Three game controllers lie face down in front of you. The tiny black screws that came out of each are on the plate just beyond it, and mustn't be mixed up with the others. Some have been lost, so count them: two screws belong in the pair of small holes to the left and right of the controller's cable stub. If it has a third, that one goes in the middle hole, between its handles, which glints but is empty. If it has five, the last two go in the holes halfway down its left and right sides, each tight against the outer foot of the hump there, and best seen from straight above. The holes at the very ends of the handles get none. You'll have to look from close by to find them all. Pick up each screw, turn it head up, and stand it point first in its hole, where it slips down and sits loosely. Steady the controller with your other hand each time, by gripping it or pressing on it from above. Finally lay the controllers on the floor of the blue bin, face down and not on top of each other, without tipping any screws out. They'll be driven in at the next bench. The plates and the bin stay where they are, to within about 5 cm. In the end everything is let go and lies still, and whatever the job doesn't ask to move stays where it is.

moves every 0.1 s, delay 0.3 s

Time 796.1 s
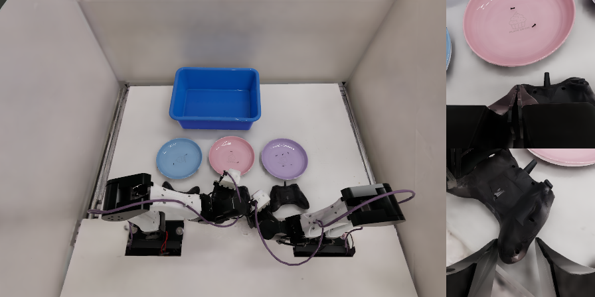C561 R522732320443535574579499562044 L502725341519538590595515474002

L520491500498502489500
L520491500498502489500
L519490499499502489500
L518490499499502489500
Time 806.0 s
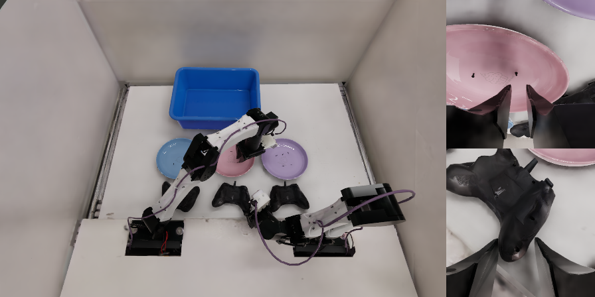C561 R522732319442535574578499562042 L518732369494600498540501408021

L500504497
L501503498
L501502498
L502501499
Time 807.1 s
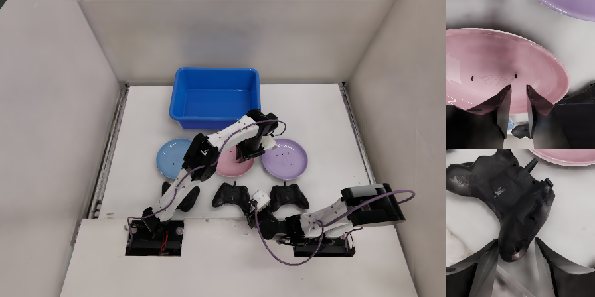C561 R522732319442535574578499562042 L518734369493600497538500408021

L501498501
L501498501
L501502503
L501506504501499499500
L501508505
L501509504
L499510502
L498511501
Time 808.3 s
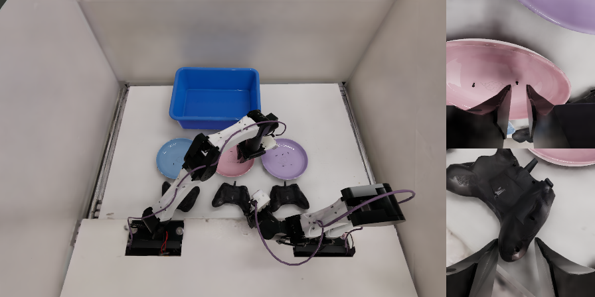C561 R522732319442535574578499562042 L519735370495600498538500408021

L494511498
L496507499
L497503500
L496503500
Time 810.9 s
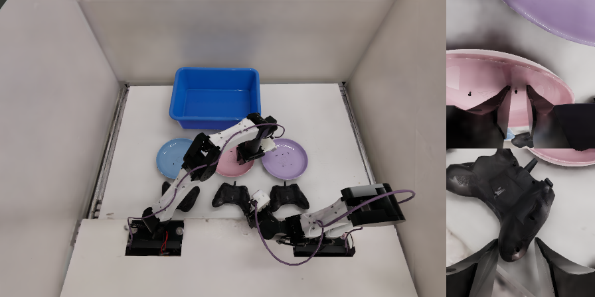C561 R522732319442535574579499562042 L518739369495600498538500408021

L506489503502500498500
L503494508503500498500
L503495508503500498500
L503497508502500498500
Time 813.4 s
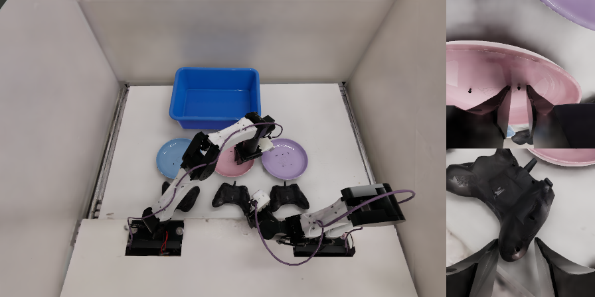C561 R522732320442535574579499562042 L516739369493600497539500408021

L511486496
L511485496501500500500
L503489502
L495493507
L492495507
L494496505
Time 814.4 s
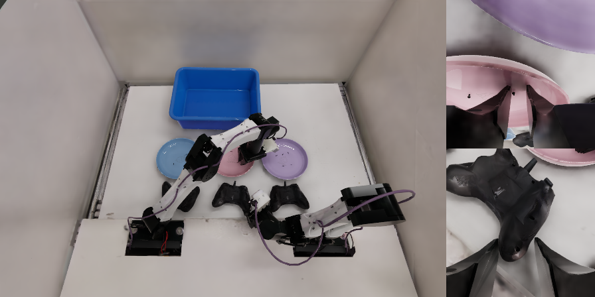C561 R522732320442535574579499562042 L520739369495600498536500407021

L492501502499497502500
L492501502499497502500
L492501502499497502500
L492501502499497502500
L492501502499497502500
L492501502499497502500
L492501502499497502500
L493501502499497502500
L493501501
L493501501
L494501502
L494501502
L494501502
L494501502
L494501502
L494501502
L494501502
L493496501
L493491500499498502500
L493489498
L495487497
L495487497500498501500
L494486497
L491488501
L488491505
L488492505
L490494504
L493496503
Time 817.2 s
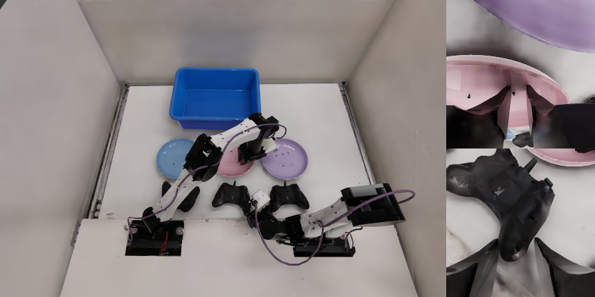C561 R522732320442535574579499562042 L520739369495600497537499407021

L495498502
L495500501
L494502501
L494502500
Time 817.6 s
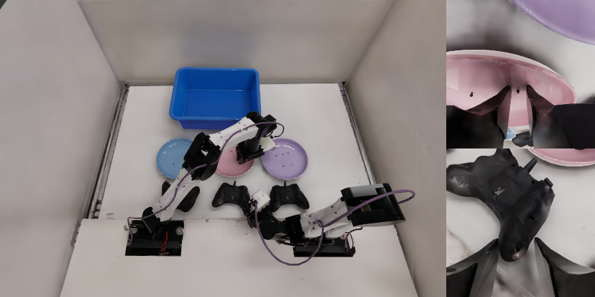C561 R522732320442535574579499562042 L518739370495600496538499408021

L494502501
L494502501
L494502500
L493501500
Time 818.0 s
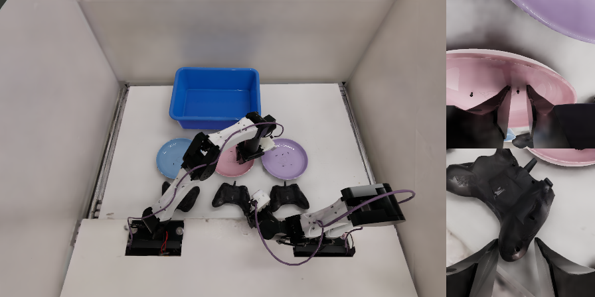C561 R522732320442535574579499562042 L518739370496600497538499408021

L493501500499500503500
L493501500499500503500
L493501500
L494502501
L494502501
L494502501
L494502501
L494501501
L494496499
L493491498499499503500
L495489495499499503500
L497487493499499503500
L498486492500500503500
L499485492
L498488498
L497491504501500500500
L498493504
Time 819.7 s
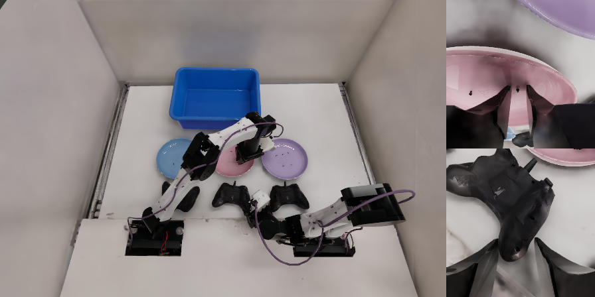C561 R522732320442535574579499562042 L517739369495600497538499408021

L499495504
L501497502
L503498500
L502499499
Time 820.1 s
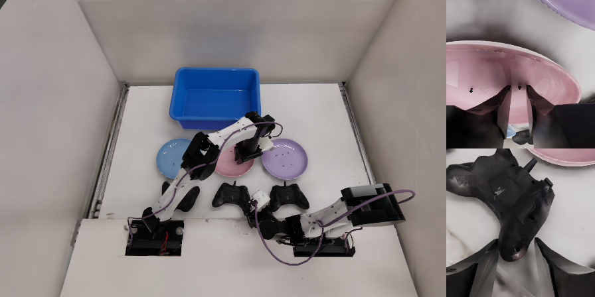C561 R522732320442535574579499562042 L516738370494600496539499408021

L501501498
L501501497
L501501498
L501501497
L501501497
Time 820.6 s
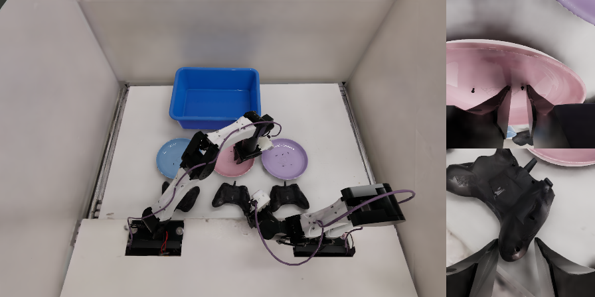C561 R522732320442535574579499562042 L515739370494600497540499408021

L501501497
L501501497
L501501497
L501501497
L501501497
L501501497
L501501497
L501501497
L501501497
L501496496499501502500
L500490494
L504488491
L509487489
L512486489
L515485492501501500500
L511488498
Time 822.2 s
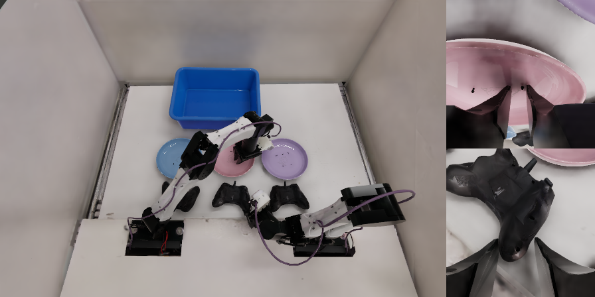C561 R522732320442535574579499562042 L515739370494600497540499408021

L505491503502501498500
L501493503
L503495502
L503496501
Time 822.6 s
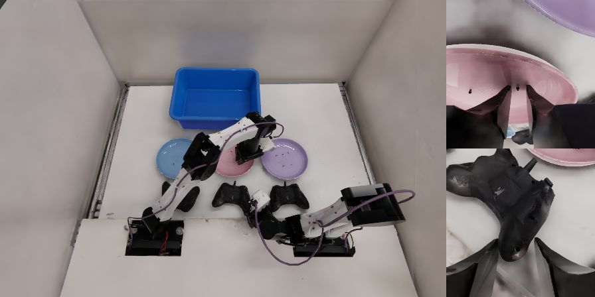C561 R522732320442535574579499562042 L517738369493600496539499408021

L502497501
L501499499501500500500
L500501499
hold
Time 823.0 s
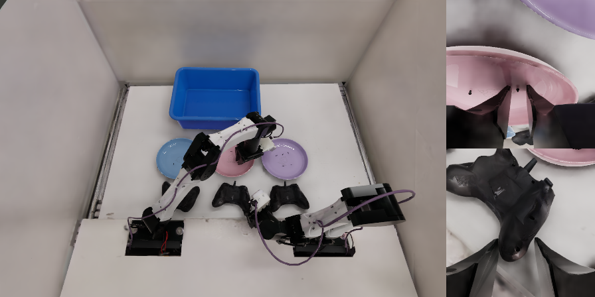C561 R522732320442535574579499562042 L517739369494600496539499408021

hold
hold
hold
hold
hold
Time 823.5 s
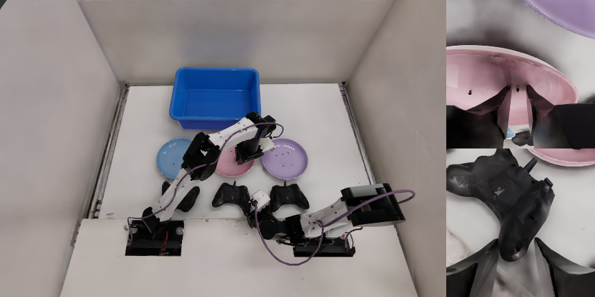C561 R522732320442535574579499562042 L517739369494600497539499408021

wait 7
L500501499500500501495
L500501499500500501495
L500501499500500501495
L500501498500500501495
L500501499500500501495
L500501499500500501495
L501501499500500501495
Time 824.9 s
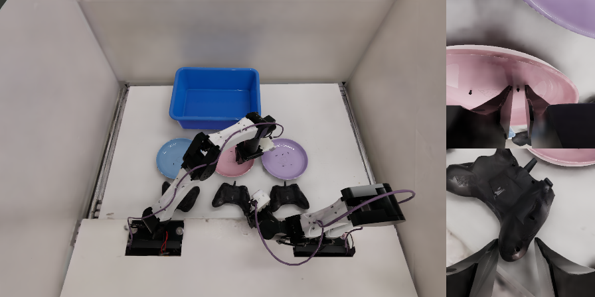C561 R522732320442535574579499562042 L517739369494600497539499408017

L501501499500500501495
L501501500500500501495
L500501500501500501495
L500501501501500500495
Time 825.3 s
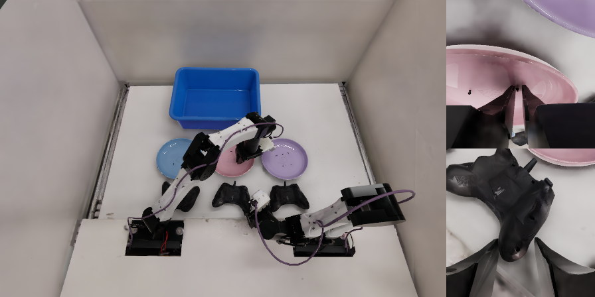C561 R522732320442535574579499562042 L517739369494600496539499408011

L500501502
L500501502
L500501502
L500501502501500500508
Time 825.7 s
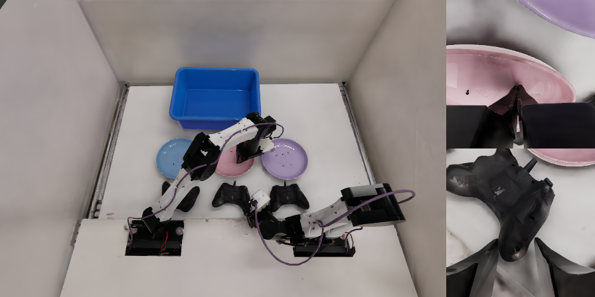C561 R522732320442535574579499562042 L517739369494600496539499408002

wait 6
L500494501
L500486501
L505480501503500495500
L509473501506500489500
L519469499510500476500
L529464500515500465500
L533457497518501457500
L539449497520501452500
L543440497522502445500
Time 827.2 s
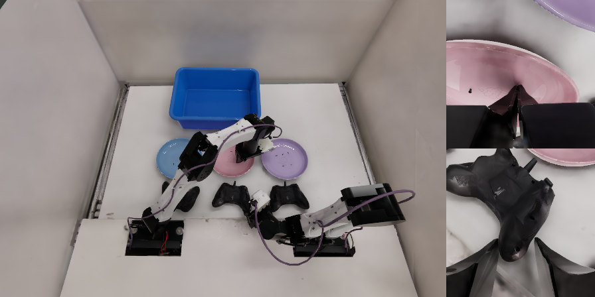C561 R522732320442535574579499562042 L516738369499600502539502408002

L545431497524503441500
L542425495526503438500
L539419493527504437500
L529418482526503438500
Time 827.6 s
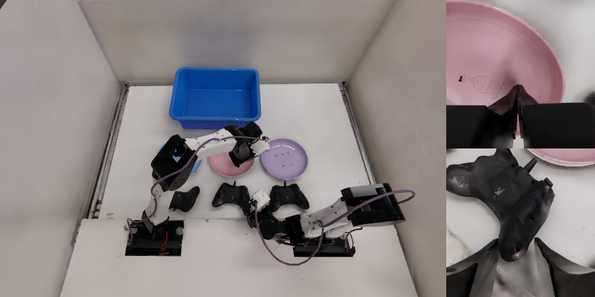C561 R522732320442535574579499562042 L516735364529594518540505409002

L520416472525503440500
L512429461520504450500
L508439454515505459500
L512457460510507471500
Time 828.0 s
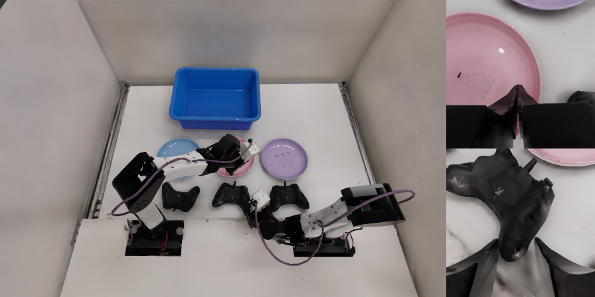C561 R522732320442535574579499562042 L517726359565567537545506411002

L510474469506506481500
L512485482503505487500
L512491488502504490500
L511499488500504494500
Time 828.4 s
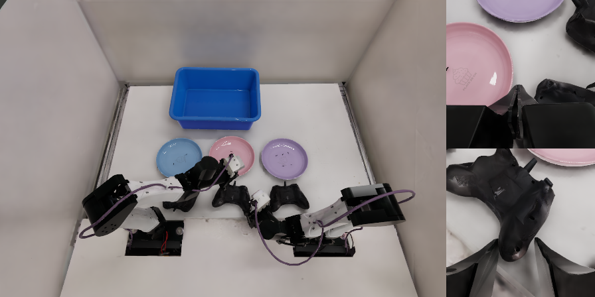C561 R522732320442535574579499562042 L514720345581541541544503410002

L509506486498505498500
L510500487499505497500
L510491491500505495500
L512484494501505493500
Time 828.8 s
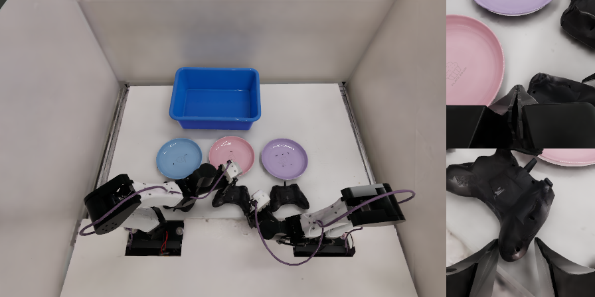C561 R522732320442535574579499562042 L514725342581541542545502411002

L511484494500505494500
L511484494500505494500
L511484494500505494500
L511484495501504494500
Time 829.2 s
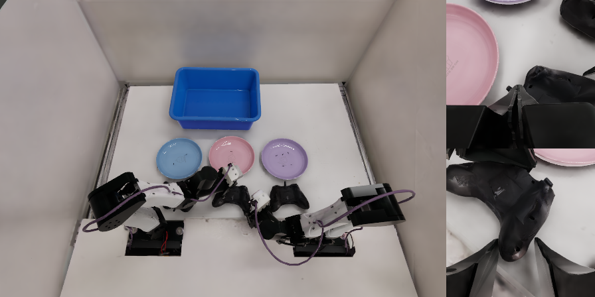C561 R522732320442535574579499562042 L513728341581543541544502410002

L510484495501504494500
L509485497501503495500
L507487500501502496500
L505491502
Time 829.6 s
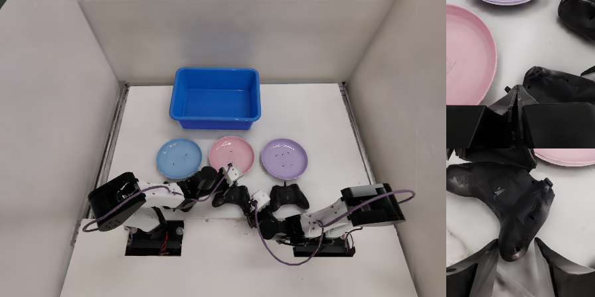C561 R522732320442535574579499562042 L514727340582542540543501410002

L504494502
L503495503
L502497503
L501499502
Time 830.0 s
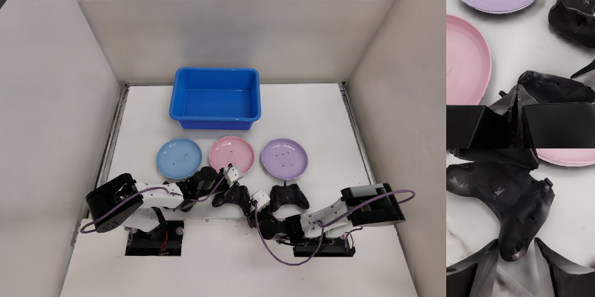C561 R522732320442535574579499562042 L515725339584539537541500409002

hold
hold
hold
L499501501
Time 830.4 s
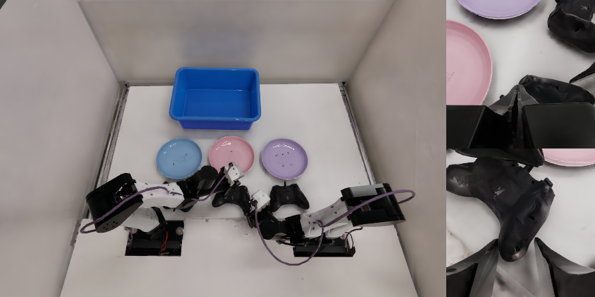C561 R522732320442535574579499562042 L516724340585538538541500409002

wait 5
L499501500
L500501499501499499500
hold
L501501499502499498500
L500506498
L499510497
L496517495499500502500
L493522494497500504500
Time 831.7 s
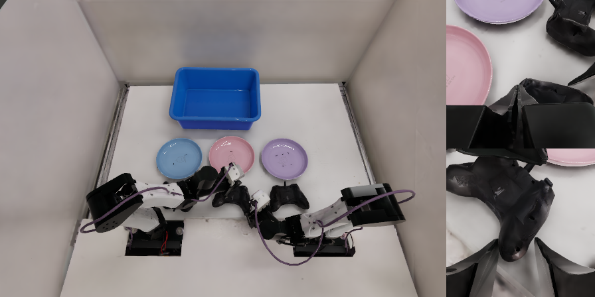C561 R522732320442535574579499562042 L517722340585535538540501409002

L491521494497500504500
L491519493497500504500
L490516494498499503500
L491515494498499503500
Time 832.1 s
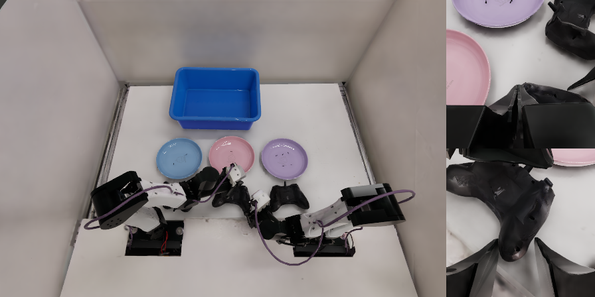C561 R522732320442535574579499562042 L519723340586535538540501408002

L491516494498499503500
L490516494497499504500
L491514495497499503500
L495508497
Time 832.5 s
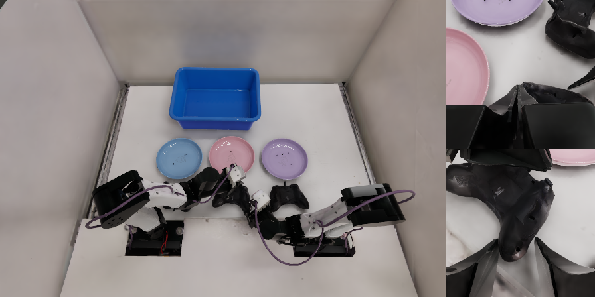C561 R522732320442535574579499562042 L519724339586535538540501408002

L498504499
hold
hold
hold
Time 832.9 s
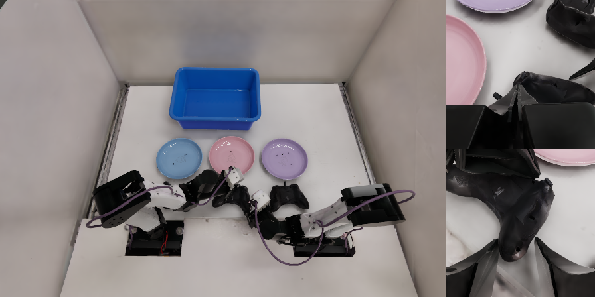C561 R522732320442535574579499562042 L516727338584538538541500409002

hold
L500500500501501500514
L500500500500501500507
hold
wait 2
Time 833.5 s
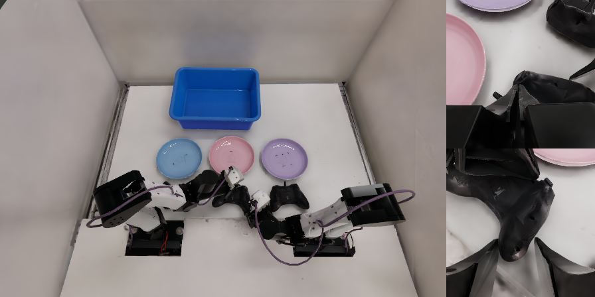C561 R522732320442535574579499562042 L516728338584538538541500409008

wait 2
L499495499
L499490499
L495482501500499501500
L492475502499498502500
L483476516496483507500
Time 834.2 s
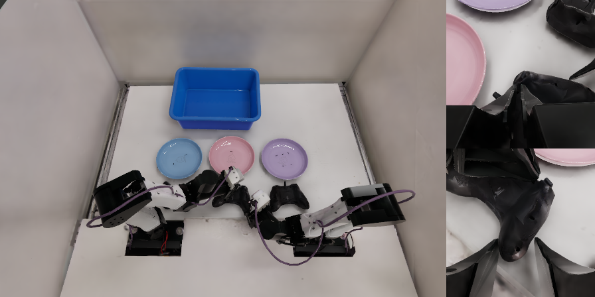C561 R522732320442535574579499562042 L516728338584538538541500409008

L475480529493468512500
L467487539487453517500
L459495540482443520500
L460499532478440521507
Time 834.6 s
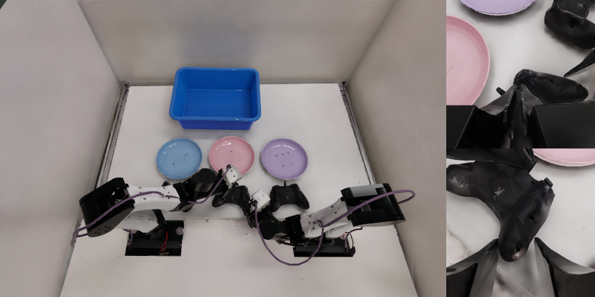C561 R522732320442535574579499562042 L514721338582539541545499411008

L461503525475439521507
L466507512474445518507
L468508503474450516500
L468506496474450513500
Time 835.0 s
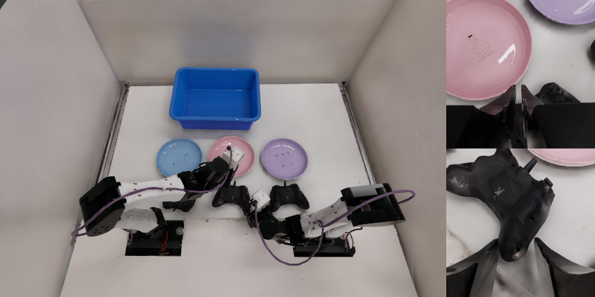C561 R522732320442535574579499562042 L510716348557553563576497435009

L469502494474449511500
L473498495474447508500
L474496497473445507500
L479497499473446502506
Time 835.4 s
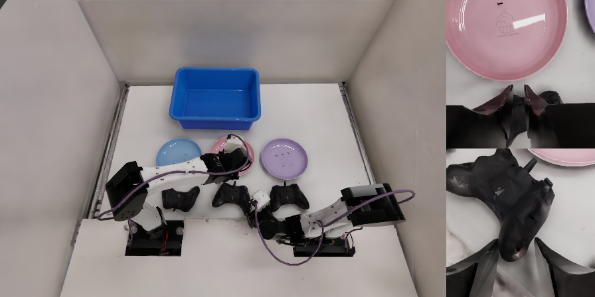C561 R522732320442535574579499562042 L507718352519576563597496476016

L485498499474449499506
L491500501475452494506
L498500506477453490500
L503504518477449485500
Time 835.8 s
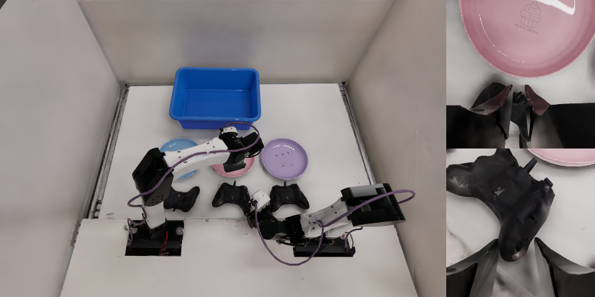C561 R522732320442535574579499562042 L507718355490590542596497529019

L506508529476444482500
L506514543479446480500
L505518553483449480500
L501520546489463485500
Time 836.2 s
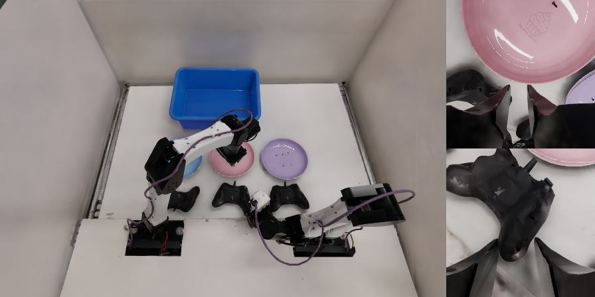C561 R522732320442535574579499562042 L509720360489597521577495564023

L499519539494474489500
L494516521496485495500
L490515508496492500500
L489510500496496502500
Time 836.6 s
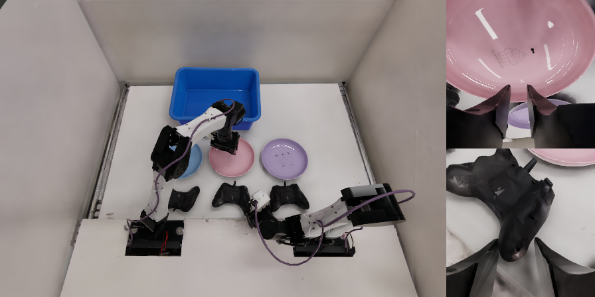C561 R522732320442535574579499562042 L509729377502600501533498594023

L488509495495497503500
L488508492494498504500
L488506492495498504500
L489506492495498504500
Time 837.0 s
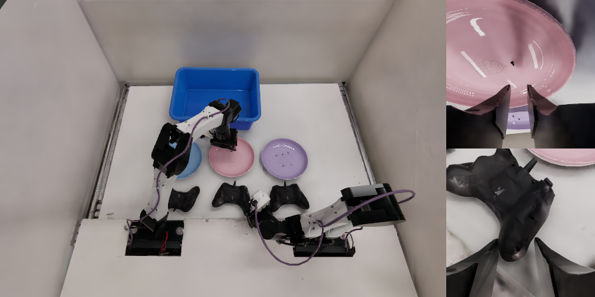C561 R522732320442535574579499562042 L510732382507600503525496597023

L489505492495498504500
L490504494495498504500
L491503494496498503500
L493502494496499503500
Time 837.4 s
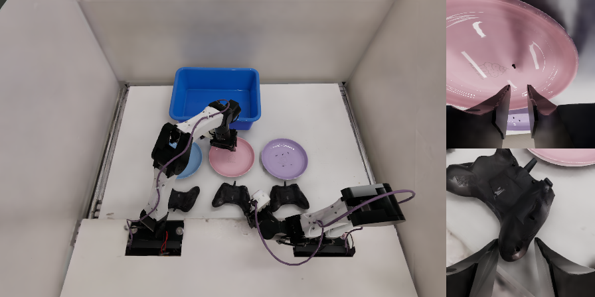C561 R522732320442535574579499562042 L509733382507600502525496597023

L496500496
L499499497
hold
L501498501
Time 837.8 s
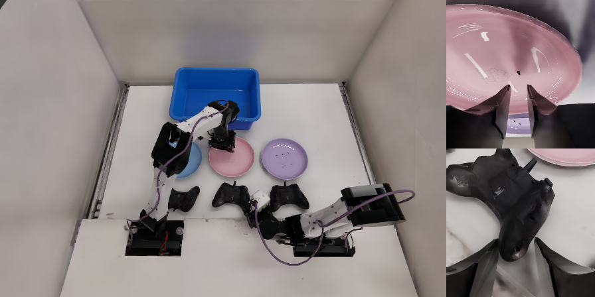C561 R522732320442535574579499562042 L507734381505600499523500597023

L502498502
L502498502
L502498502
L503498502
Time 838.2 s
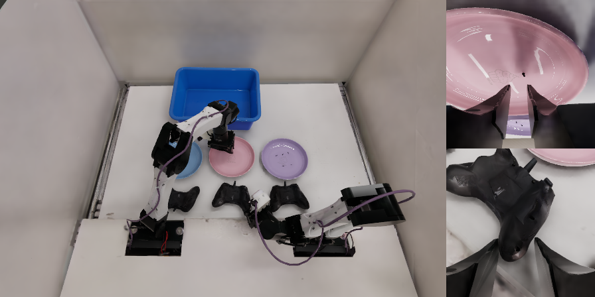C561 R522732320442535574579499562042 L506734380503600497523502597023

L502498502
L502498502
L502498502
L500501505502500499500
L497504508
L496507509502499498500
L494509510
L495510508
L495511503
L497513500
L497514498
L496515496
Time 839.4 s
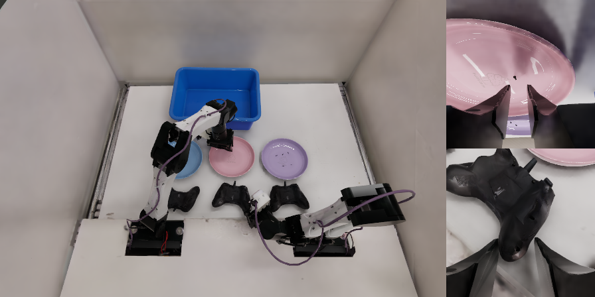C561 R522732320442535574579499562042 L506734383505600499521500598023

L495516495498501501500
L495514495
L496511496
L496509496
